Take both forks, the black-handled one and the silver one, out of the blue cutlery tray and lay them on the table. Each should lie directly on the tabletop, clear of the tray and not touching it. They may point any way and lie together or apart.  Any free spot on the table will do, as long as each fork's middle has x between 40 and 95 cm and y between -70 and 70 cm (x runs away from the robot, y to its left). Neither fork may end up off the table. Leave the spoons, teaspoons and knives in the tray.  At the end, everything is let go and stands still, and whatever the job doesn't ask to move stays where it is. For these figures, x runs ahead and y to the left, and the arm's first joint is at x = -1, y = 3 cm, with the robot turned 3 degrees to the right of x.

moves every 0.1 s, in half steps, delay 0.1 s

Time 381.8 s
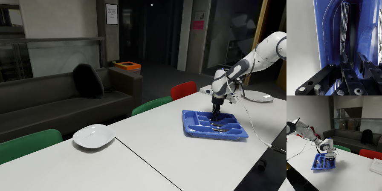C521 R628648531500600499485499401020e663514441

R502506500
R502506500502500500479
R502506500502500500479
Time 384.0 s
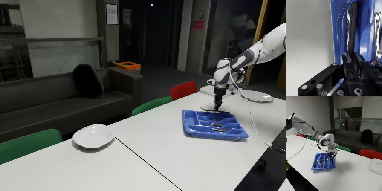C521 R632631537499600501483501401011e667508438

R550480552495496497490
R545490557495494497490
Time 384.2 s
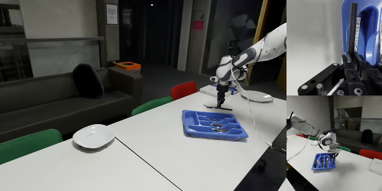C521 R638629541499600501482501402011e669508439

R545492565498494498490
R549488576498494498490
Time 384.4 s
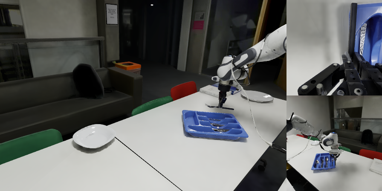C521 R641629544500600501482501402011e670510441

R540486562498494498490
R543486565496494499490
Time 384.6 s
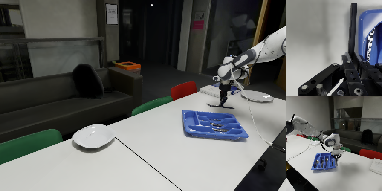C521 R645630549500600501482501402011e671513444

R543486569496494499490
R549486578498494498490
